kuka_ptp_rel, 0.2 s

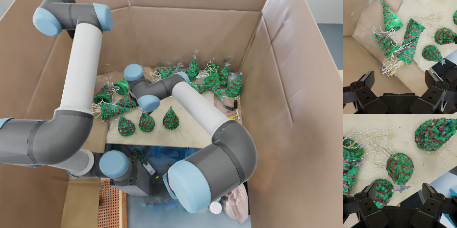R joints -151 -98 119 -111 -90 69, 292 103 204, 0 0 -100, -65 -76 0, 77. L joints -182 -95 81 -74 -89 40, 441 333 433, -4 2 -100, -67 -74 1, 85. Camera -193 -40 1051, 47 -1 -88, 0 -100 1

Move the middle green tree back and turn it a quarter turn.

R: PTP_REL {A1 0.07, A2 1.49, A3 2.62, A4 -4.24, A5 0.01, A6 0.08}
R: GRIP(54.9)
